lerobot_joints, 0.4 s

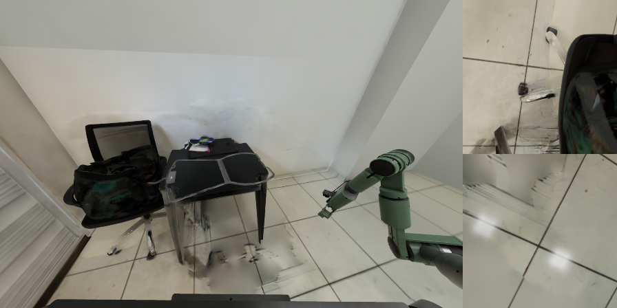R joints 127 -60 -73 -118 45 140 -17, 507 -449 -4, 29 1 -96, 64 -75 19, 75. L joints -1 -25 -21 -112 -90 103 -125, 354 825 181, 15 28 -95, 89 37 25, 75. Torso joints 321. Base. Camera 97 -2 536, 87 0 -50, 1 -100 0
{"right_j1.pos": 126.6, "right_j2.pos": -60.0, "right_j3.pos": -72.7, "right_j4.pos": -117.9, "right_j5.pos": 44.5, "right_j6.pos": 139.6, "right_j7.pos": -16.9, "right_grip.pos": 100, "left_j1.pos": -1.1, "left_j2.pos": -25.0, "left_j3.pos": -20.8, "left_j4.pos": -112.1, "left_j5.pos": -90.5, "left_j6.pos": 103.0, "left_j7.pos": -125.3, "left_grip.pos": 100, "t1.pos": 321.1, "forward.pos": 0.0, "left.pos": 0.0, "turn_left.pos": 0.0}

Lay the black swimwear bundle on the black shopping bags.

{"right_j1.pos": 126.6, "right_j2.pos": -60.0, "right_j3.pos": -72.7, "right_j4.pos": -117.9, "right_j5.pos": 44.5, "right_j6.pos": 139.6, "right_j7.pos": -16.9, "right_grip.pos": 100, "left_j1.pos": -1.1, "left_j2.pos": -25.0, "left_j3.pos": -20.8, "left_j4.pos": -112.2, "left_j5.pos": -90.5, "left_j6.pos": 103.0, "left_j7.pos": -125.3, "left_grip.pos": 100, "t1.pos": 321.1, "forward.pos": 19.4, "left.pos": 0.5, "turn_left.pos": -2.0}
